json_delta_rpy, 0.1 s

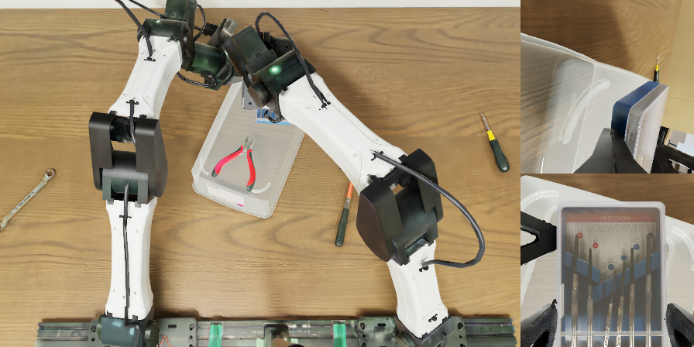R 457 0 133, 47 -8 -88, -8 -100 5, 69. L 513 42 113, 4 -86 -51, 1 -51 86, 0. Camera 26 35 898, 32 -1 -95, -1 -100 0

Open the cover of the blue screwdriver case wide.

{"right": {"position": {"x": -0.1, "y": -0.4, "z": 0.6}, "rotation": {"roll": 0.8, "pitch": 0.1, "yaw": -0.1}, "grip": 0.67}, "left": {"position": {"x": 0.0, "y": 0.4, "z": -0.1}}}
